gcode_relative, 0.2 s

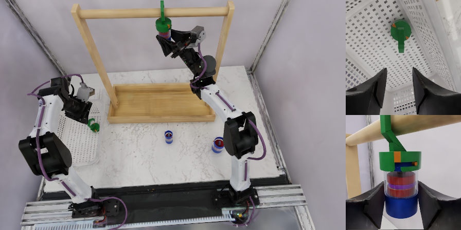R 525 -37 476, 54 60 60, 74 -67 0, 48. L 376 374 140, 25 -14 -96, -47 -88 1, 39. Camera -105 -36 965, 50 -2 -87, -6 -100 -1

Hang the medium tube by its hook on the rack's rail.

T1 G91 G1 X-0.4 Y-0.3 Z-0.2 A0.0 B0.0 C0.0 S4.6
T2 G91 G1 X0.0 Y0.0 Z0.0 A0.0 B0.0 C0.0 S40.3
